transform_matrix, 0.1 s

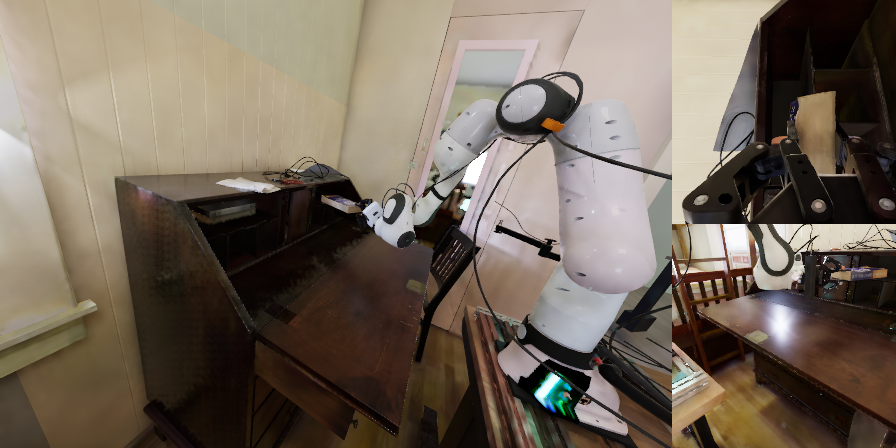R 620 -378 165, 72 -69 0, 0 0 -100, 32. Camera 356 589 419, 32 -89 -33, -91 -39 16
matrix: -0.693 0.001 0.721 0.620 -0.721 0.002 -0.693 -0.378 -0.002 -1.000 -0.001 0.165; gripper: 0.032

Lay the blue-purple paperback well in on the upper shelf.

matrix: -0.692 0.001 0.721 0.631 -0.721 0.002 -0.692 -0.383 -0.002 -1.000 -0.001 0.165; gripper: 0.000
